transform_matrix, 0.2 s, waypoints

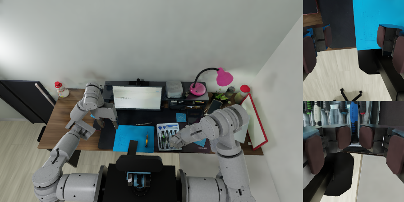R 371 -233 40, 17 2 -98, 7 -100 -1, 18. L 440 270 207, 0 0 -100, -13 -99 0, 93. Camera -104 -39 1334, 57 1 -82, 3 -100 1
right matrix: 0.983 0.067 0.173 0.371 0.065 -0.998 0.022 -0.233 0.174 -0.010 -0.985 0.040; gripper: 0.018
left matrix: 0.991 -0.132 -0.003 0.440 -0.132 -0.991 -0.001 0.270 -0.003 0.001 -1.000 0.207; gripper: 0.093

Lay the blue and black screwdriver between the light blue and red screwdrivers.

right matrix: 0.982 0.069 0.175 0.372 0.066 -0.998 0.022 -0.232 0.176 -0.010 -0.984 0.037
left matrix: 0.991 -0.132 -0.003 0.439 -0.132 -0.991 0.000 0.271 -0.003 0.001 -1.000 0.207; gripper: 0.095
